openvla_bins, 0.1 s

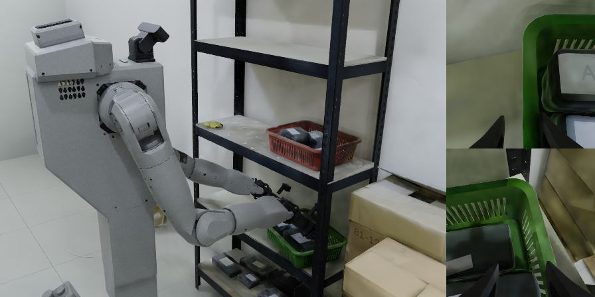R 387 354 1840, 73 57 38, 21 34 -92, 41. L 291 297 2119, 66 56 49, 39 30 -87, 31. Base. Camera 1096, 0 -94 -34

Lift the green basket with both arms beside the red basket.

128 128 128 128 128 128 118 128 128 128 128 128 128 85 128 128 128
